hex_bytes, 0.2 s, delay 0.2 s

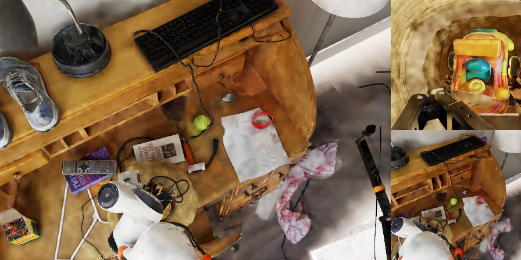R -147 1331 312, 26 95 18, -56 30 -78, 69. Camera 1403, 0 91 40, 100 0 0

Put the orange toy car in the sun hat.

7FC7FE805800800800A66
